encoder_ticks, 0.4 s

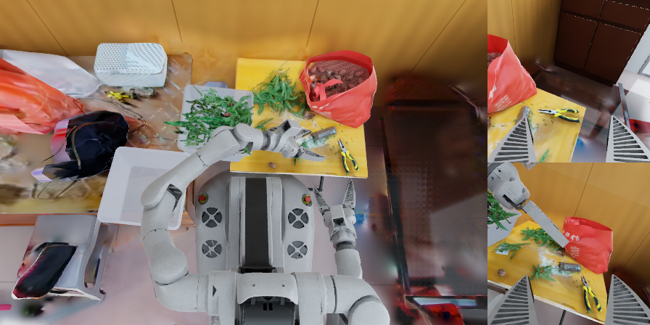R joints -155 18 3 -168 -30 -18 27, 364 -266 186, 93 -2 -36, 11 -94 33, 119. L joints 34 26 52 -101 -59 54 -18, 520 -216 187, 16 -84 -52, -93 -30 19, 118. Camera -1 55 1333, 36 0 -93, 1 -100 0
290,2249,2085,142,1710,1842,2351,119,2430,2349,2643,902,1380,2661,1846,118

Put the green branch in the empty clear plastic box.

290,2249,2085,142,1710,1842,2351,119,2291,2251,2862,1094,1441,2598,1772,118
